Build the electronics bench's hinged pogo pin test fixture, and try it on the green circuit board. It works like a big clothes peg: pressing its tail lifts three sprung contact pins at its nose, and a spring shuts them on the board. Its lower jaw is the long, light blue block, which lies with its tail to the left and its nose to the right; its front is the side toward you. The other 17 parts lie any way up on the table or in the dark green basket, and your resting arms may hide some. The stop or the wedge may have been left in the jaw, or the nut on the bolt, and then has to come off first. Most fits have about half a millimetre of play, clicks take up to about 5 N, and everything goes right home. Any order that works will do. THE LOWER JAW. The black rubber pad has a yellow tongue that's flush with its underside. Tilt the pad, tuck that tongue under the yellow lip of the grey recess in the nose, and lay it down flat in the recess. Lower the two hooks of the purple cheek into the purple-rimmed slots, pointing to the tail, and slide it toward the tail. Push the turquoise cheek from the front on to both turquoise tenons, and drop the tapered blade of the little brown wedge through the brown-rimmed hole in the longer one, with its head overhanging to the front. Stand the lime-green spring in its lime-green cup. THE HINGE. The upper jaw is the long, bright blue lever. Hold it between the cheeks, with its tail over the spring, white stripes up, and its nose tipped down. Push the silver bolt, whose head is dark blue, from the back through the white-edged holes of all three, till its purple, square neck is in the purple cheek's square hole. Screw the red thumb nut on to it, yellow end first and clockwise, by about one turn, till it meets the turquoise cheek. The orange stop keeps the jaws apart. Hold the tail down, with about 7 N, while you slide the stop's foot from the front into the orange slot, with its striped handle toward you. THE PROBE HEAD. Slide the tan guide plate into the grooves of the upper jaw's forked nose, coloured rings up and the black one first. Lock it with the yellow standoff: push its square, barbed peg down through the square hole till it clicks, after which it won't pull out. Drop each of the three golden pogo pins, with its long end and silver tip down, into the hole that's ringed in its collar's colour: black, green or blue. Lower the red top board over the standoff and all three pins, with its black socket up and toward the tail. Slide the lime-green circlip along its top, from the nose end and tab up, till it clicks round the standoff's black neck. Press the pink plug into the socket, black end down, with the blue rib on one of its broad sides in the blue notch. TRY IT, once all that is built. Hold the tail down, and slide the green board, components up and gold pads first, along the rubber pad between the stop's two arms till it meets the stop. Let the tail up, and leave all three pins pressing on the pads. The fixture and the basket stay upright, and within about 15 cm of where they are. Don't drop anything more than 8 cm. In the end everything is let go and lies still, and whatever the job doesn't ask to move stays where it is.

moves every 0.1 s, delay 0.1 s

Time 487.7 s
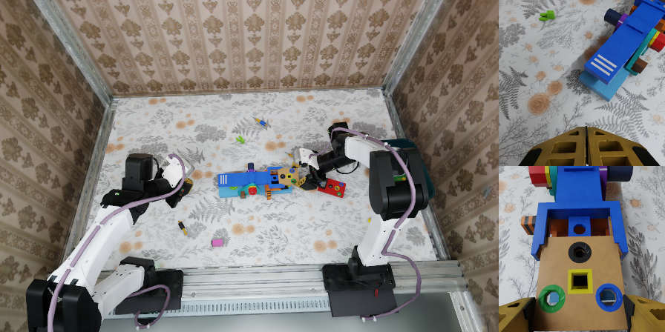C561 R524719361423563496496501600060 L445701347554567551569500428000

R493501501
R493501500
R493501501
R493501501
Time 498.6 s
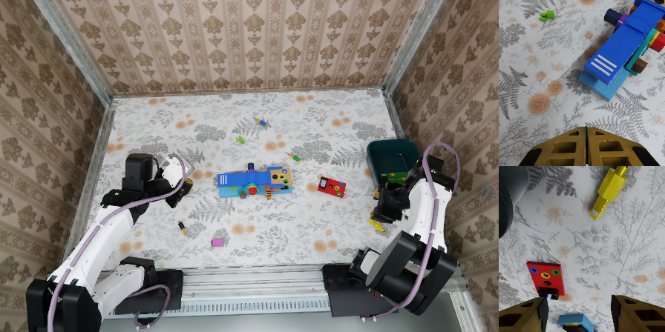C561 R581711328481596521462512408045 L445701347554567551569500428000

R510515484487525500500
R509514484488522499500
R507514485488520499500
R507514487490516499500
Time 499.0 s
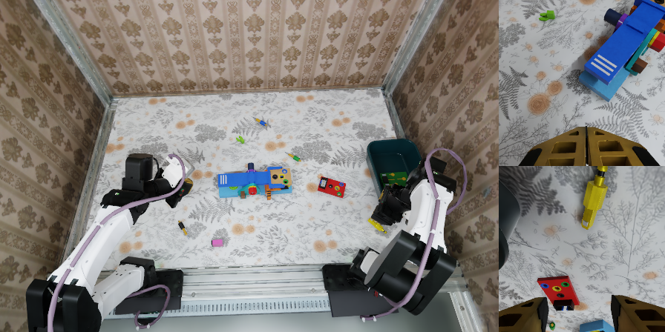C561 R583712327483597519445507417045 L445701347554567551569500428000

R507513488491512498500
R512516486492510498500
R517519483493508498500
R521522481493507498500
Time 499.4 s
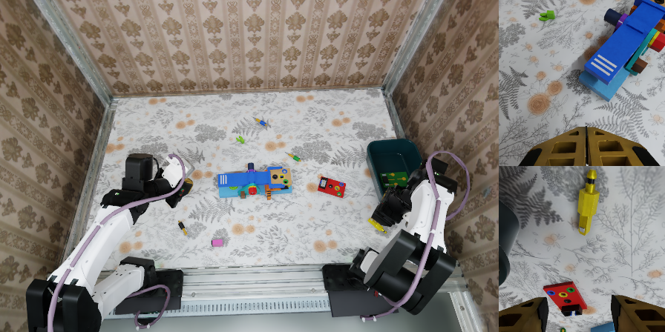C561 R585713325485597519437505423045 L445701347554567551569500428000

R521523482493504497500
R519523485493501497500
R516522486494499498500
R513520488494499498500
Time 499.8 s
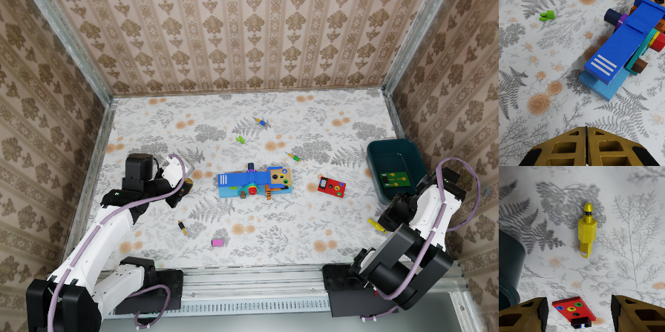C561 R590715322486597519433505426045 L445701347554567551569500428000

R510520488494498498500
R507521488493499499500
R507522487493499500500
R507522486492500500500
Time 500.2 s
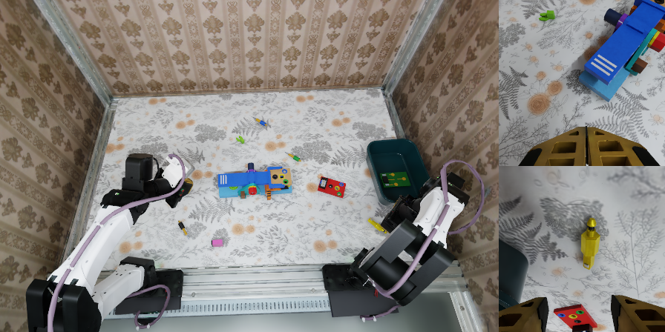C561 R592717321486597519433505426045 L445701347554567551569500428000

R506520487492500500500
R504518489493499500500
R504516490493499499500
R503515490493499499500
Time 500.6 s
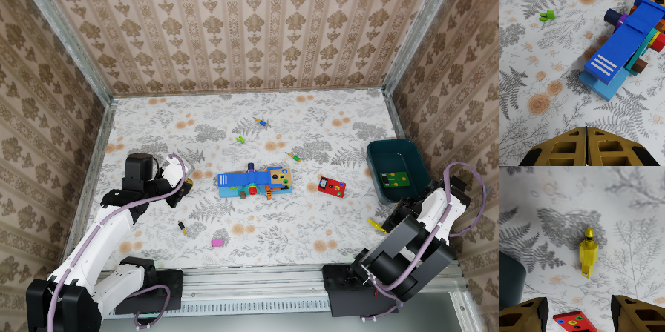C561 R593719320486597518433504426045 L445701347554567551569500428000

R502515490493500499500
R502515490493500500500
R502512492494500500500
R503507496497500499500
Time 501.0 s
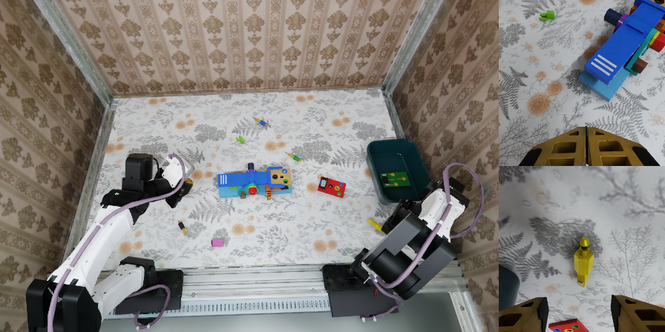C561 R593722318485598513433500426045 L445701347554567551569500428000

R502503498
hold
hold
hold
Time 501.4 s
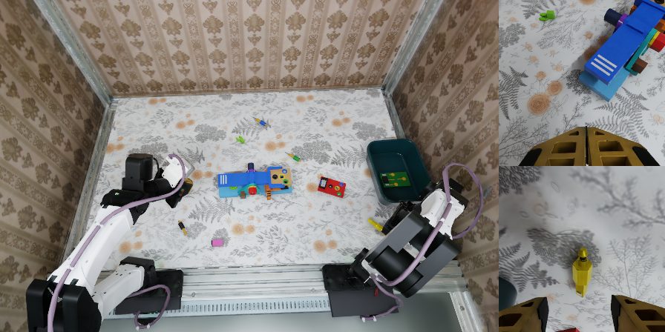C561 R593723318487598512433500426045 L445701347554567551569500428000

hold
R504510506502502497500
R507518511504503495500
R508519512504503494500
R505517510503504496500
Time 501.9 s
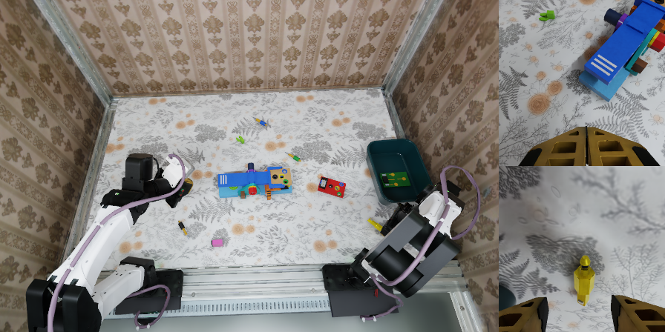C561 R594727318490598514432504427045 L445701347554567551569500428000

R501515507501503498500
R497515504500503501500
R496512503
R496510503499502501500
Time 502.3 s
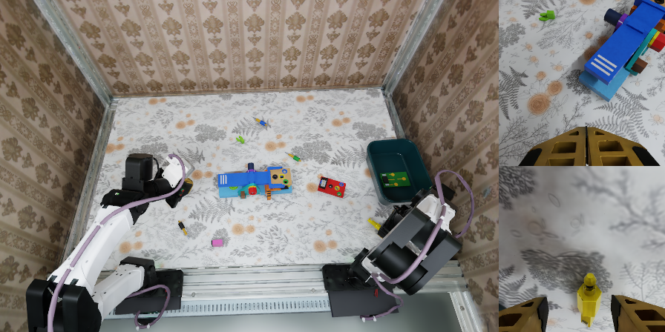C561 R594731318490598514431503428045 L445701347554567551569500428000

R496508504
R495509503
R495509502499501502500
R497507502
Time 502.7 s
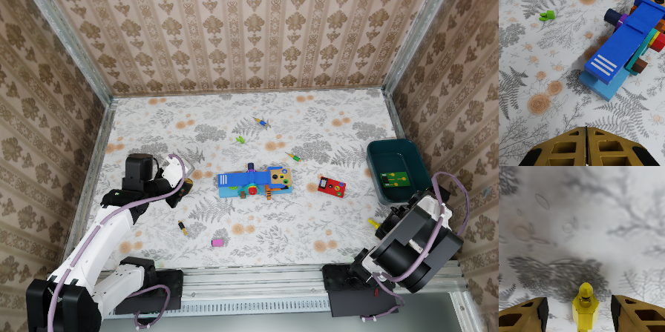C561 R593734318490598514431503428045 L445701347554567551569500428000

R497506502
R496505502499501501500
R496504502
R497503502
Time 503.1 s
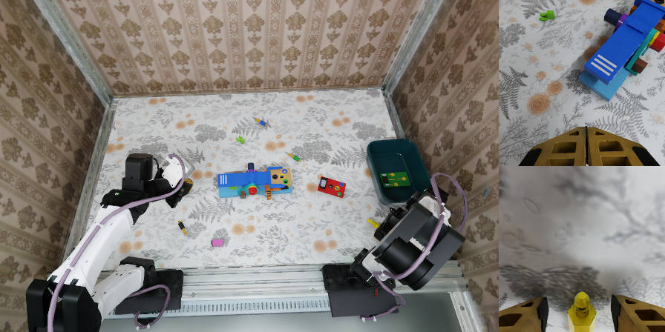C561 R592735318489599513431502427045 L445701347554567551569500428000

R497502502
R497502502
R497502502
R497502502
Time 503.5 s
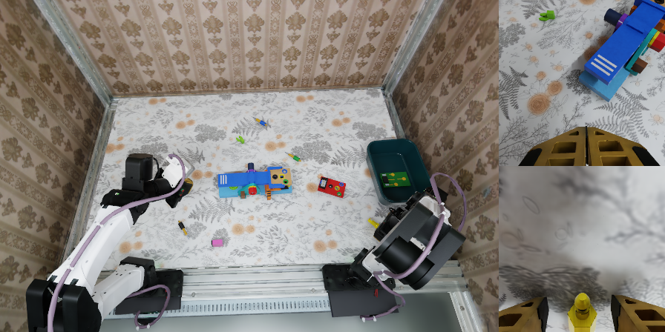C561 R592735318489599513431502427045 L445701347554567551569500428000

R498501501
R498501501
R498501501
R498501501500501501463
